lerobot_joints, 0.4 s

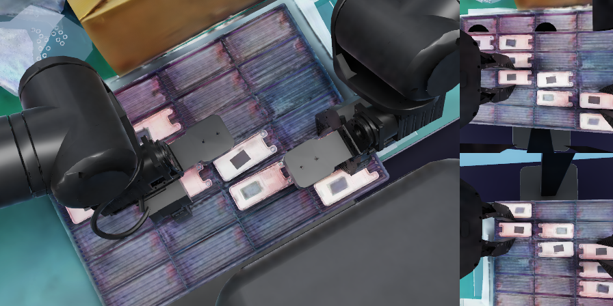R joints -92 -53 113 -147 -103 72 -31, 182 -178 24, 1 1 -100, 100 -1 1, 50. L joints -105 31 -118 -128 104 65 19, 245 90 23, 1 0 -100, -100 0 -1, 43. Camera 154 35 755, 14 -8 -99, -49 -87 0
{"right_j1.pos": -92.4, "right_j2.pos": -52.7, "right_j3.pos": 113.2, "right_j4.pos": -147.2, "right_j5.pos": -103.2, "right_j6.pos": 72.3, "right_j7.pos": -31.5, "right_grip.pos": 47, "left_j1.pos": -104.5, "left_j2.pos": 30.9, "left_j3.pos": -117.6, "left_j4.pos": -128.5, "left_j5.pos": 104.0, "left_j6.pos": 65.5, "left_j7.pos": 19.3, "left_grip.pos": 40}

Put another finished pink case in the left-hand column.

{"right_j1.pos": -94.5, "right_j2.pos": -52.7, "right_j3.pos": 113.0, "right_j4.pos": -147.9, "right_j5.pos": -105.4, "right_j6.pos": 72.4, "right_j7.pos": -31.6, "right_grip.pos": 45, "left_j1.pos": -106.5, "left_j2.pos": 31.9, "left_j3.pos": -117.4, "left_j4.pos": -130.5, "left_j5.pos": 106.9, "left_j6.pos": 66.0, "left_j7.pos": 20.3, "left_grip.pos": 31}
